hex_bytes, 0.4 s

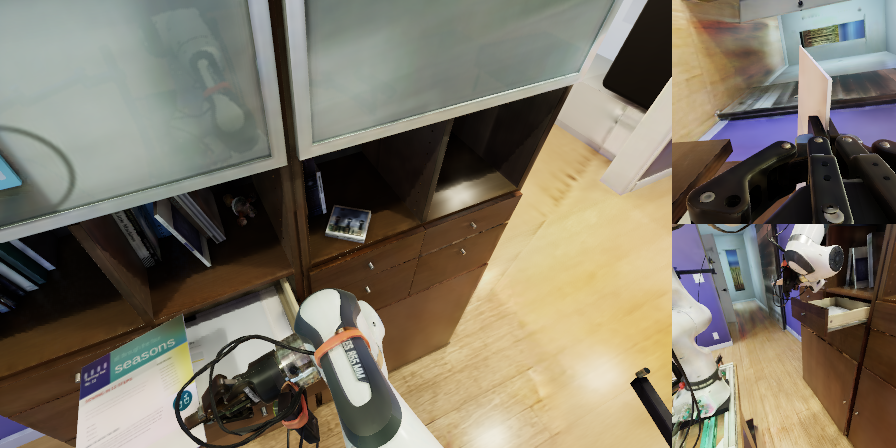R -233 672 168, -87 19 -45, -24 -97 7, 3. Camera 1123, 0 74 67, 100 0 0

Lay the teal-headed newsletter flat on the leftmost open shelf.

814862A498477EC772FFF
